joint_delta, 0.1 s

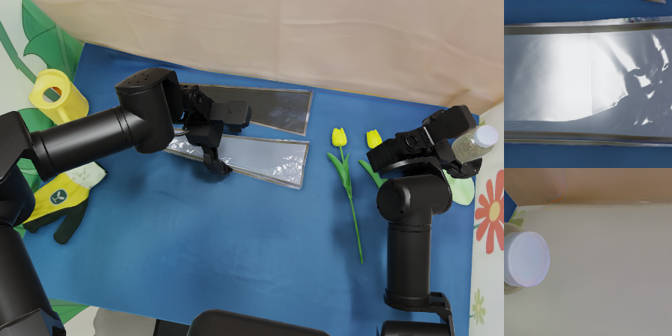R joints -19 -10 7 -98 -44 29 -81, 553 -389 102, 44 -72 -53, -85 -53 0, 94. L joints -77 46 -93 -95 28 38 -51, 465 115 13, 0 -35 -94, -100 2 -1, 92. Camera 154 12 1011, 27 5 -96, 18 -98 0

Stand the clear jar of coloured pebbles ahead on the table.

R500500500500500500500499 L501502501498502503504501
